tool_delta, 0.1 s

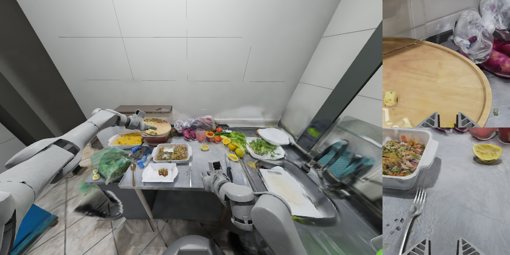R 85 555 375, -16 67 73, 98 0 21, 25. L -299 483 738, 41 64 66, 85 0 -53, 16. Base. Camera 681, 0 54 84, 100 0 0

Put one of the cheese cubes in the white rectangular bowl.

R500500500500500500501 L495514487503501497498 B500500500
